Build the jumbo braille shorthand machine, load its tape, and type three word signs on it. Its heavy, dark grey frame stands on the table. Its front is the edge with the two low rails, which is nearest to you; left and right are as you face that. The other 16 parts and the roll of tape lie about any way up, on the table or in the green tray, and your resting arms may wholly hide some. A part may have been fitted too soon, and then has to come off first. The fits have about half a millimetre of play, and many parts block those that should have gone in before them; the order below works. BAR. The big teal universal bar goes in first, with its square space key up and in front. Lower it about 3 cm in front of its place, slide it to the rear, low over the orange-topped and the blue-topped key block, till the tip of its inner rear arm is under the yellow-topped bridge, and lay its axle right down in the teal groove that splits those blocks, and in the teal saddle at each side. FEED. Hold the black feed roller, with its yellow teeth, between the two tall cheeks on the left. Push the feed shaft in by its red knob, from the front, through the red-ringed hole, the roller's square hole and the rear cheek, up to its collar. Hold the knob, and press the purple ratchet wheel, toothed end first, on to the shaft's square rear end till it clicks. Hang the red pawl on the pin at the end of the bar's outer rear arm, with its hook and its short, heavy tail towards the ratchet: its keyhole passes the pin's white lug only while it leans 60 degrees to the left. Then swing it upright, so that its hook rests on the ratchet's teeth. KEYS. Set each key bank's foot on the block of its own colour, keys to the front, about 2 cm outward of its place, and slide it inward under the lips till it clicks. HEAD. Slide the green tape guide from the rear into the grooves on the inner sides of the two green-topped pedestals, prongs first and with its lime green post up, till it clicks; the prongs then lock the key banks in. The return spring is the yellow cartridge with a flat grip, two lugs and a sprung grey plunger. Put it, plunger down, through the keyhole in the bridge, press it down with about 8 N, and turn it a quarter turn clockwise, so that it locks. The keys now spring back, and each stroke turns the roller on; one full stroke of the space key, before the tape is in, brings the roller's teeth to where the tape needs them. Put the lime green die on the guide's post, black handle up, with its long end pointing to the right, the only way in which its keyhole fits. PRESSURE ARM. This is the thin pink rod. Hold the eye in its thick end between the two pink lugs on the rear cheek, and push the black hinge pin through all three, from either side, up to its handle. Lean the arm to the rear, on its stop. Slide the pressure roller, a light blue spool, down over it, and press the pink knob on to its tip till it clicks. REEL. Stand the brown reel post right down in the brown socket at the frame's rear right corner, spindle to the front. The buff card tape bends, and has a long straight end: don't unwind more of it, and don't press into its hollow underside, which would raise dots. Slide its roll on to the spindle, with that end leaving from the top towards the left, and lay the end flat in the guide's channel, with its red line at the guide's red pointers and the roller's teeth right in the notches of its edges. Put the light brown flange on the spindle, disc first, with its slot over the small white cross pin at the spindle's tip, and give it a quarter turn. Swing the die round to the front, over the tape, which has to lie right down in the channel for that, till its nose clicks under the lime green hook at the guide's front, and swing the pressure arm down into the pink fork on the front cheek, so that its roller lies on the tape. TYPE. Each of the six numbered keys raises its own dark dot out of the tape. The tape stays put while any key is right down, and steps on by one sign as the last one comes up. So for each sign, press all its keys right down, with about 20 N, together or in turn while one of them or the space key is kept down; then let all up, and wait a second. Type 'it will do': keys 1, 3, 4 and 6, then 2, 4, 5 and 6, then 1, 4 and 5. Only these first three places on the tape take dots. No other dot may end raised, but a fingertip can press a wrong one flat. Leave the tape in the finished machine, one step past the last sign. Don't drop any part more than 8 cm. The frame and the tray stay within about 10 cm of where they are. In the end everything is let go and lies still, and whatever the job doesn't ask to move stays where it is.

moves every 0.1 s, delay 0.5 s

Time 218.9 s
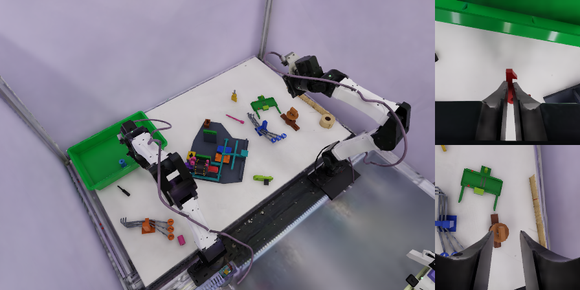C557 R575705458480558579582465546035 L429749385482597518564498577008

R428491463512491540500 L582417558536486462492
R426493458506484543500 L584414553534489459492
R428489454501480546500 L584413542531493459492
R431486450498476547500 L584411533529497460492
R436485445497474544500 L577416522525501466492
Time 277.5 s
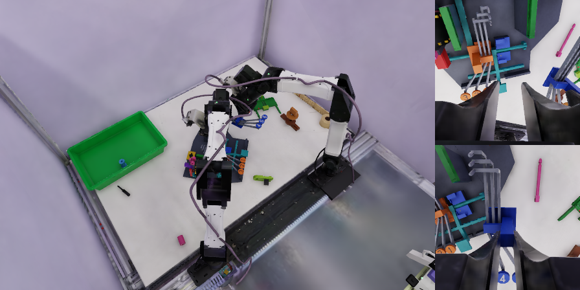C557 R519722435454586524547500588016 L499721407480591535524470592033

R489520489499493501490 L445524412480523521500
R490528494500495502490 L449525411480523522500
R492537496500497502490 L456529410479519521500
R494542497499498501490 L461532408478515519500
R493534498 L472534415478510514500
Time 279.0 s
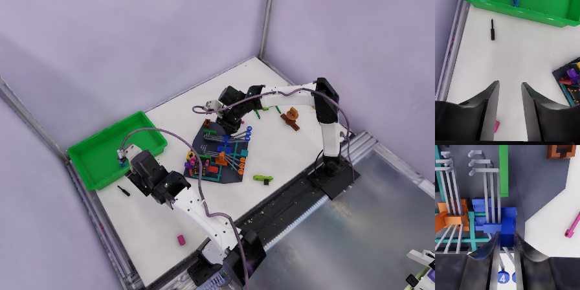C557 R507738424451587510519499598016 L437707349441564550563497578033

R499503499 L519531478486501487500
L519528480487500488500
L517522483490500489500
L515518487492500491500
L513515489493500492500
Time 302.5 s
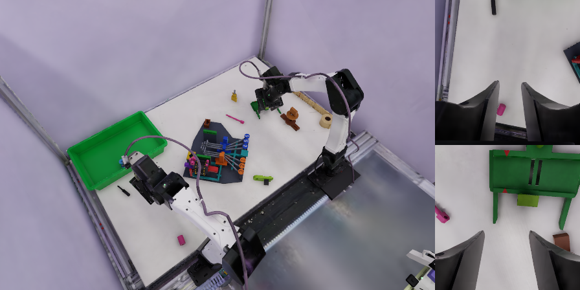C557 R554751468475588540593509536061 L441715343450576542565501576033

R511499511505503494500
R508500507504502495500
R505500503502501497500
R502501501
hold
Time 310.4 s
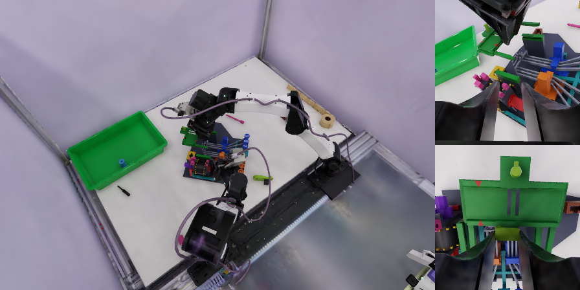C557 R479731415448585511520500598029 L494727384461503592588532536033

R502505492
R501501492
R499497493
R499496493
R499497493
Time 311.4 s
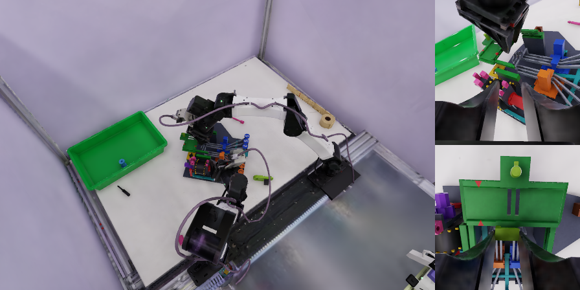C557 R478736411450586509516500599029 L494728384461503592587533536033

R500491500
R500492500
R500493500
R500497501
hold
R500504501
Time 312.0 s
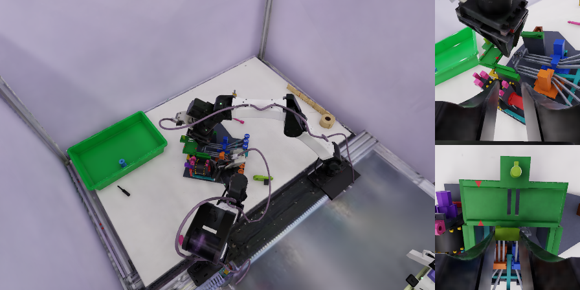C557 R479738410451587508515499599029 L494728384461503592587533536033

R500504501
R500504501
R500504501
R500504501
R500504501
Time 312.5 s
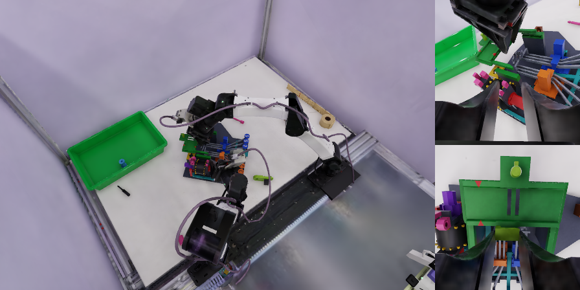C557 R478735409449586508515500599029 L494728384461503592587533536033

R500504501
R500503501
R500503501
R500502501
R500504501
R501505501
R501507503
R501509505
R501508504
R500507504
R500506504
R500505503
R500505503
R500504503
R500502503
R500500503
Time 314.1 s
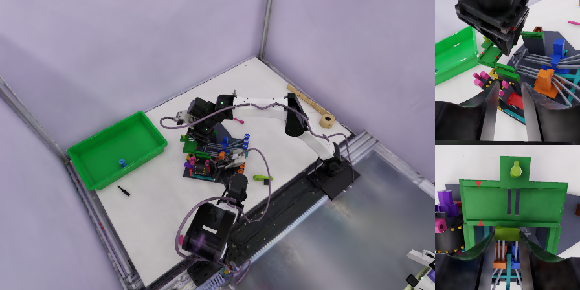C557 R479737410450586508515500599029 L494728384461503592587533536033

R500498503
R500498503
R500498503
R501498503
R501498502
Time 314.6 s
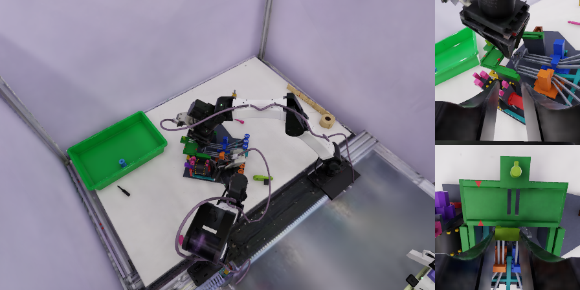C557 R479739410450586508515500599029 L494728384461503592587533536033

R501498501
R500497501
R500496501
R500496501
R500496501
R500496501
R500497501
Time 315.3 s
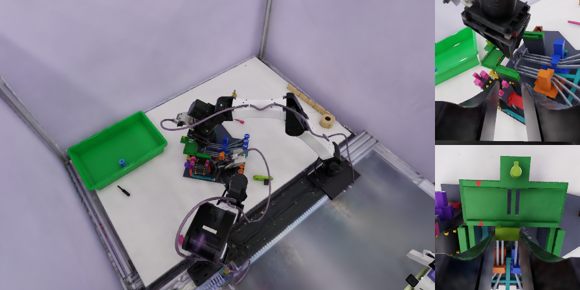C557 R479740410450586507515500599029 L494728384461503592587533536033

R500498500
R500498499
R500498497
R500498498
R500499498
R500500498
R500501498
R500501498
R500501498
R500501498
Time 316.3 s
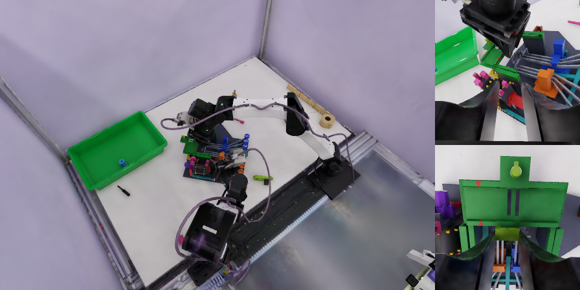C557 R479739410449586507514500599029 L494728384461503592587533536033

R500501498
R500501498
R500501498
R500501498
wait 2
R501501500
R502501502
R502501502
R501500502
R501499502500501499490
R502499502
R502499502
R503499502
R503499502
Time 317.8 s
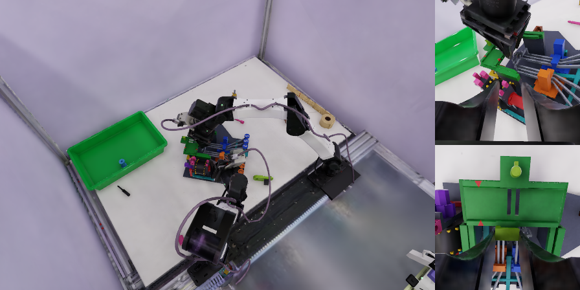C557 R479739410450586507514500599029 L494728384461503592587533536033

R503499502499500498490
R503498501
R504497501499502498490
R503497501
R502499501
R501501500500499499490
R499502499501498500490
R499502500
R499502499
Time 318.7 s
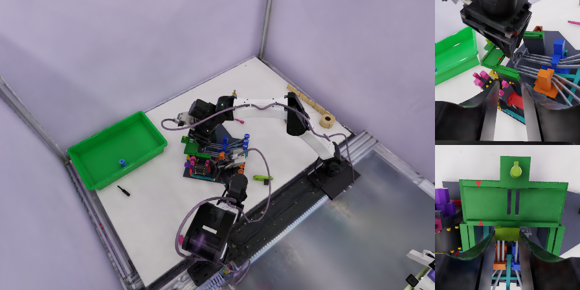C557 R480739410451587507515500599029 L494728384461503592587533536033

R499501501500499500490
R499500502499501500490
R499498501500499500490
R499498499501497500490
R499499501501498500490
R499501502500499500490
R500500502
R500500502
R503500501499499499490
R505499501499499498490
R505499500
R505499501
R505499501
R504499501
R504499501
R504499501
R504499501
R503499501
R502499501
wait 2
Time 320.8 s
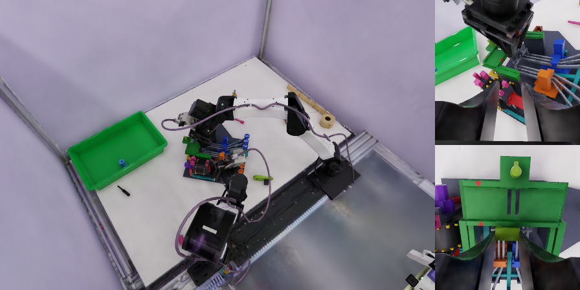C557 R481739409452587507515500599029 L494728384461503592587533536033

hold
R500501498501501502490
R502502497501501504490
R506503496501501503490
R510504497
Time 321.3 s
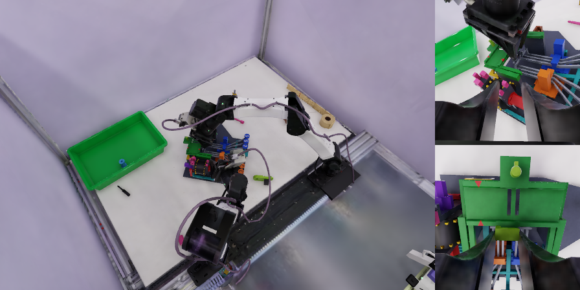C557 R482739409453588507515500599029 L494728384461503592587533536033

R510504496
R511504496
R511504496
R511504496
R512504496
R513504495
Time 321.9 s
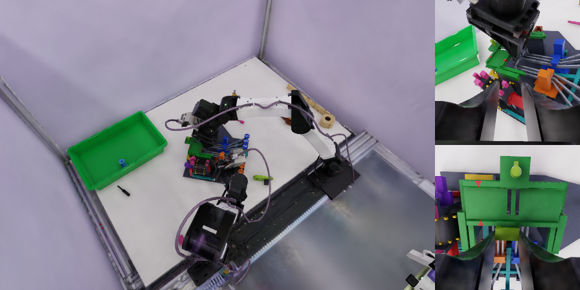C557 R484739409451587507514500599029 L494728384461503592587533536033

R513504495
R513504495
R513504495
R513504496
R513504495
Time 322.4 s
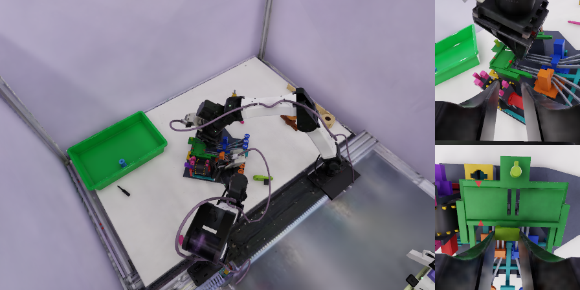C557 R488739408450587507514501599029 L494728384461503592587533536033

R515505495
R516505495500501496490
R517506495500501495490
R517506495500500494490
R516506495500500494490
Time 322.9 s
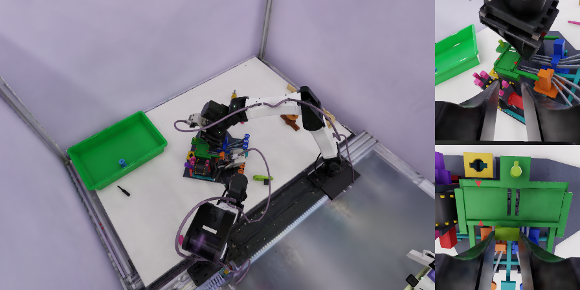C557 R491739408449586507514501599029 L494728384461503592587533536033

R516506495500500494490
R517506495500500494490
R516506495500500494490
R517506495500500494490
R516506495500500494490
R516506495500500494490
R516506495500500494490
R516506495500500494490
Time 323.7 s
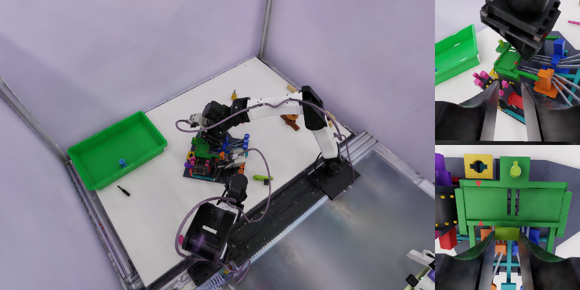C557 R491739408447585507515501599029 L494728384461503592587533536033

R516506495500500494490
R516506495500500493490
R516506495500500493490
R516506495500500493490
R516506495500500493490
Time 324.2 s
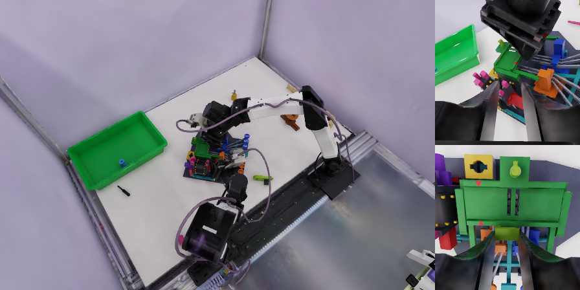C557 R491739408447584507515501599029 L494728384461503592587533536033

R508504498499501496490
R500502501499501498490
R505503500
R509504498499501497490
R512504497499500497490
R514504495499500497490
R516506495499500496490
R518507495499500494490
R518507495499500493490
R513507496499500494490
R511507496499500495490
R511507496499500495490
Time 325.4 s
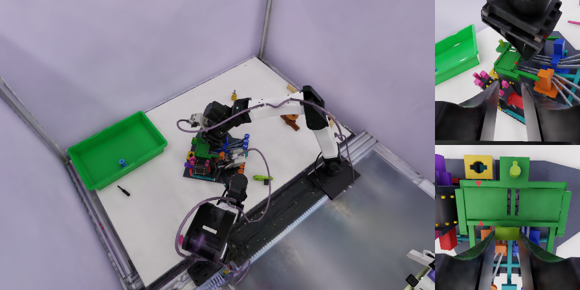C557 R491739408446584508516501599029 L494728384461503592587533536033

R511508496499500495490
R511507496499500495490
R511507496499500495490
R511507496499500495490
R510507497499500495490
R509507497499500495490
R507507498499500496490
R506507498499500496490
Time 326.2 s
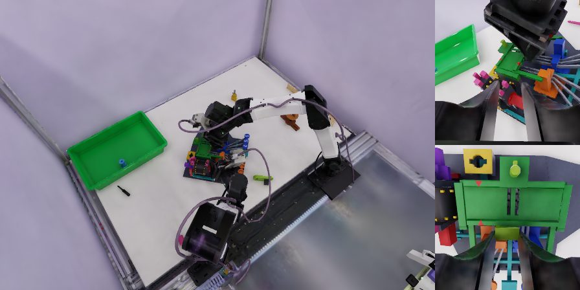C557 R493739407447584508516501599029 L494728384461503592587533536033

R506507498499500496490
R507507498499500496490
R507507498499500496490
R506507498499500496490
R506507498499500496490
R506507498499500496490
R507507498499500496490
R507507498499500496490
R502503499500500499517
R497498501501500501517
R500495500501500501516
R489489501501500506500
R487480502501500509500
R489473501501500510500
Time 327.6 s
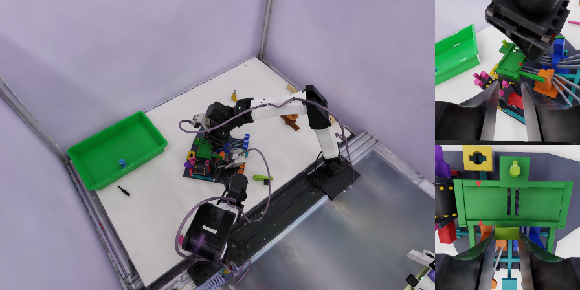C557 R494739407447585508516500599029 L494728384461503592587533536033

R490468504502502511500
R490466507502503511500
R486469522503510511500
R483471538504518510500
R476475563507529512500
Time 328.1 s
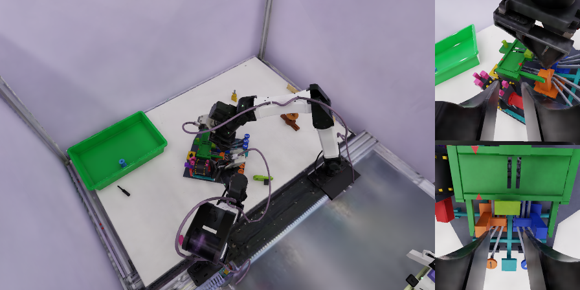C557 R502737406456589507515500599044 L494728384461503592587533536033

R472475583509537515500
R474487596511542516500
R478499600511543515500
R483512601511542515506
R484515603512542516506
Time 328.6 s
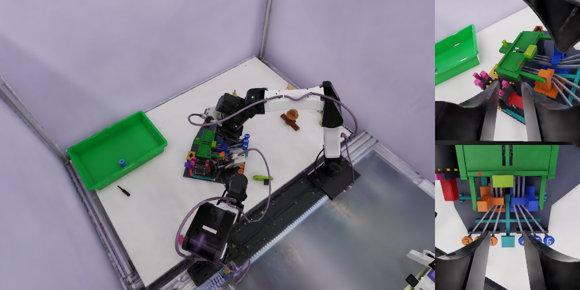C557 R508727407456589510521500598044 L494728384461503592587533536033

R486515603514541518506
R491516603516540518500
R495524599516537517500
R500532595516535516500
R501541583514529514505
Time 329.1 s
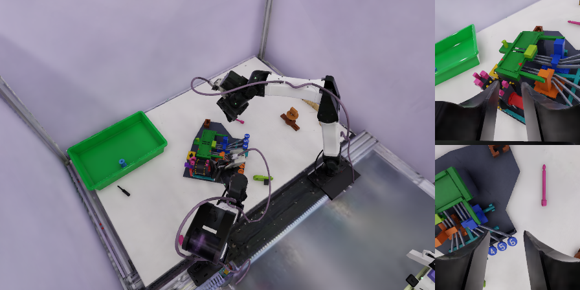C557 R512723437463585537564494577047 L494728384461503592587533536033

R500546574513524512505
R492541564512517511500
R484535558511512511500
R479526552511508510500
R477521546511506510500
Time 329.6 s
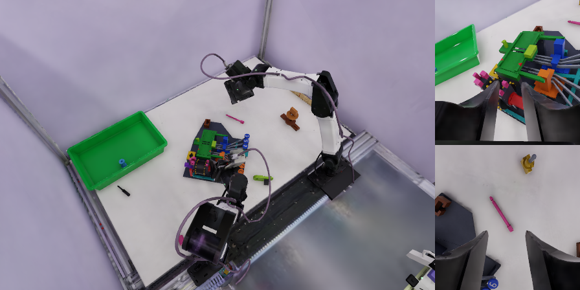C557 R519728464476579556589494546051 L494728384461503592587533536033

R477512539511504509500
R476505535511504510500
R477500533511503510500
R478500532511503509500
R478500532511503509500
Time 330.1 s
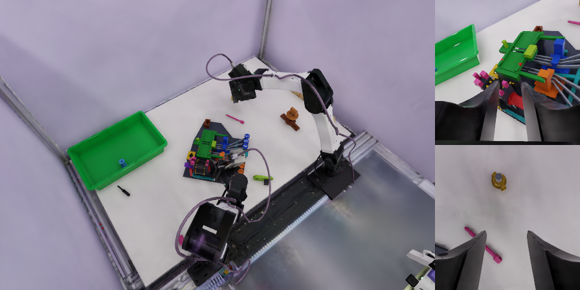C557 R525744479487578562596494527055 L494728384461503592587533536033

R479500531510503509500
R480500529510503509500
R482497523509502508500
R485493519508502508500
R486489514507501507500
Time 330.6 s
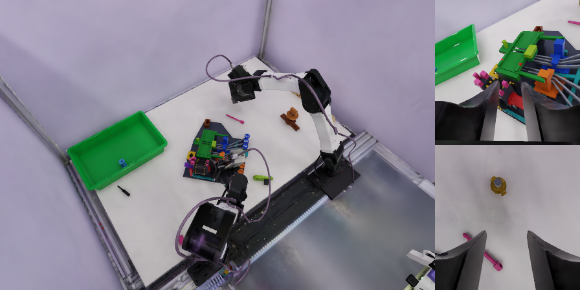C557 R525746480487577563596494527055 L494728384461503592587533536033

R487488511506500507500
R491491507504500505500
R494496503502500503500
R497498500
hold
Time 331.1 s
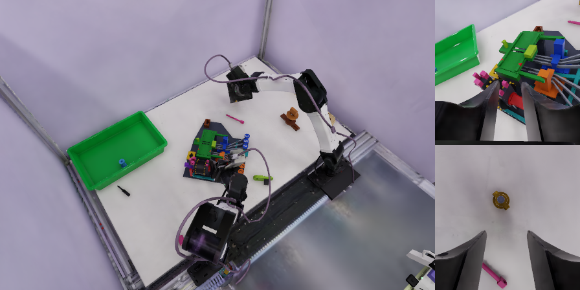C557 R522749485487574566597496524055 L494728384461503592587533536033

hold
hold
hold
hold
hold
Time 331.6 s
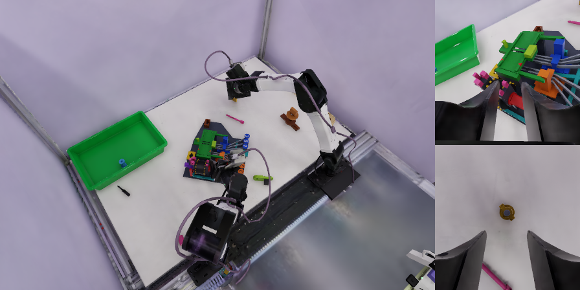C557 R520746488484570570597499523055 L494728384461503592587533536033

hold
R500501498
R501501498
R501501498
R499506502499498500500
R498510507
R497515512
R496519517
R495520518499497500500
R495518519500497501500
R495512517500497502500
R495508514501497502500
R495504510501497502500
R496502507501497502500
R495501505500497502500
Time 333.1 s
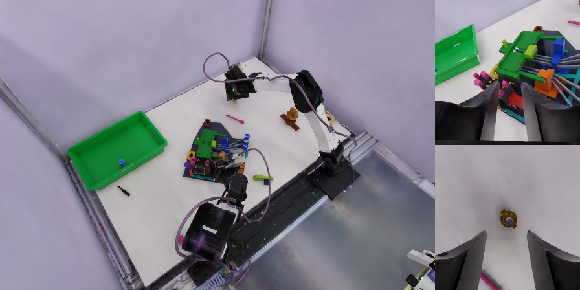C557 R519751491485571569597498523055 L494728384461503592587533536033

R496502504500497502500
R496502504500497502500
R497503503
R498503503
R499503501
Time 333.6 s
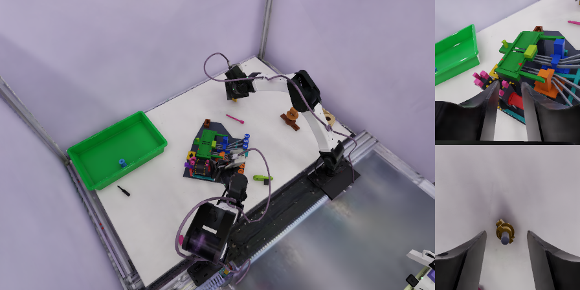C557 R519754495485571569597498523055 L494728384461503592587533536033

R500503500
R501502500
R502502500
R502503499
R502503499
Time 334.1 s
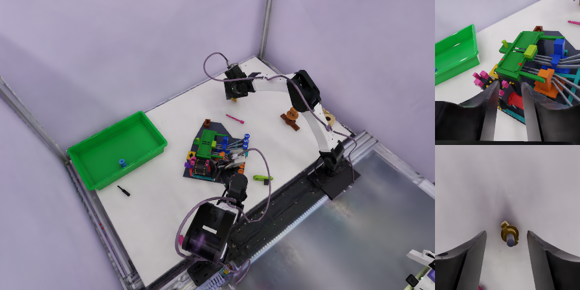C557 R517753495482570569597500526055 L494728384461503592587533536033

R502503498
R502502499
R502503499
R503504498499501499500
R504504498
R503504498
R503503499
R501500499
R500500500
hold
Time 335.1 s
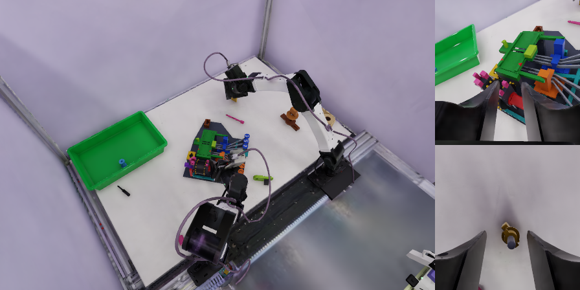C557 R517753495481570569596501527055 L494728384461503592587533536033

hold
hold
R501497501
R501497501
R500497500
R500497500
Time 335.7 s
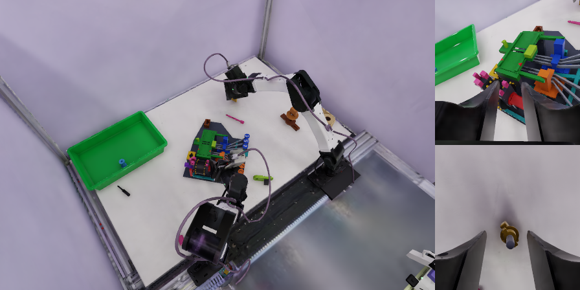C557 R517755495481571568596500527055 L494728384461503592587533536033

R500497500
R500497501
R500496502
R499496502
R500497502
R500498501
hold
